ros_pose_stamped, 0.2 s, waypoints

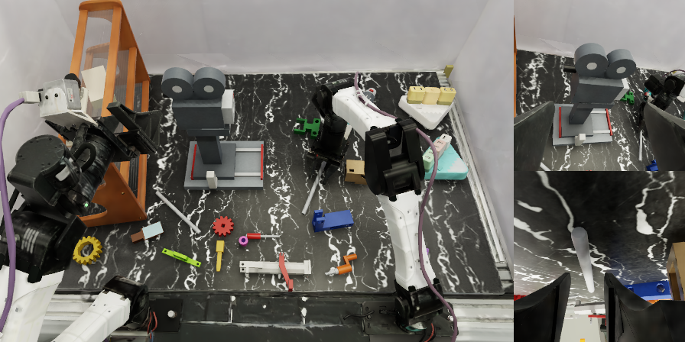R 359 -132 20, -26 10 -96, -40 -92 1, 33. L 244 235 416, 99 -17 -2, -15 -92 36, 88. Camera -172 -4 921, 52 4 -85, 2 -100 -4
right_pose: {position: {x: 0.3590, y: -0.1317, z: 0.0200}, orientation: {x: -0.969, y: 0.203, z: 0.139, w: 0.023}}
right_gripper: {position: 0.0332}
left_pose: {position: {x: 0.2442, y: 0.2346, z: 0.4160}, orientation: {x: 0.712, y: 0.071, z: 0.674, w: 0.185}}
left_gripper: {position: 0.0878}

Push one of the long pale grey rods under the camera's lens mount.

right_pose: {position: {x: 0.3576, y: -0.1277, z: 0.0148}, orientation: {x: -0.973, y: 0.196, z: 0.121, w: 0.028}}
right_gripper: {position: 0.0324}
left_pose: {position: {x: 0.2442, y: 0.2346, z: 0.4161}, orientation: {x: 0.712, y: 0.071, z: 0.674, w: 0.185}}
